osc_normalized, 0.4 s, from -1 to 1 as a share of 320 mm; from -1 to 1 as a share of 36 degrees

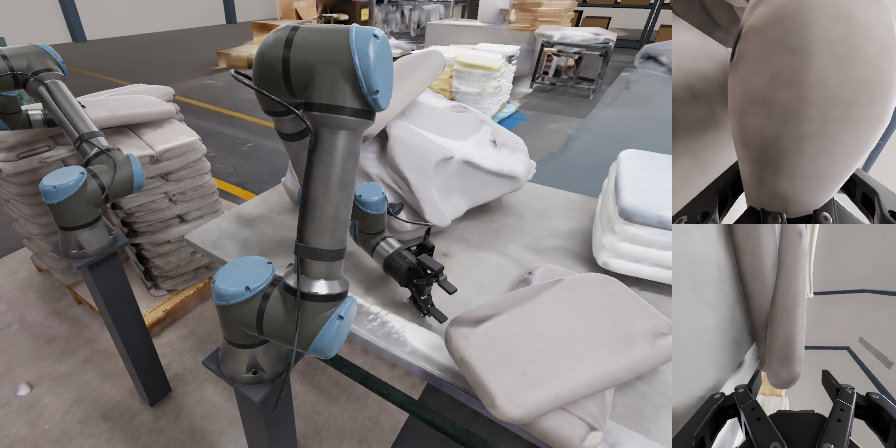R 276 -657 92, -34 -94 -9, -4 -8 100, 88. L 387 970 195, 95 -31 -9, 9 -2 100, 50. Camera -343 -806 685, 68 49 -54, 58 -82 -1

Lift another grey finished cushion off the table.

[-0.066, -0.185, -0.016, 0.000, 0.000, 0.000, -1.00, 0.000, 0.000, 0.000, 0.000, 0.000, 0.000, 0.78]
